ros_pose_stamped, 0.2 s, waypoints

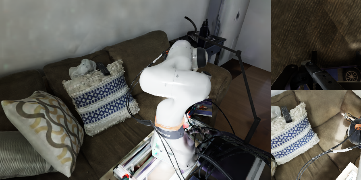R 617 179 169, -11 16 -98, 94 35 -5, 62. Camera -522 -296 1158, 60 56 -57, 69 -73 0
pose: {position: {x: 0.6171, y: 0.1792, z: 0.1689}, orientation: {x: -0.569, y: -0.817, z: -0.034, w: 0.090}}
gripper: {position: 0.0620}

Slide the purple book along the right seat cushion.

pose: {position: {x: 0.6173, y: 0.1793, z: 0.1690}, orientation: {x: -0.569, y: -0.817, z: -0.034, w: 0.091}}
gripper: {position: 0.0614}
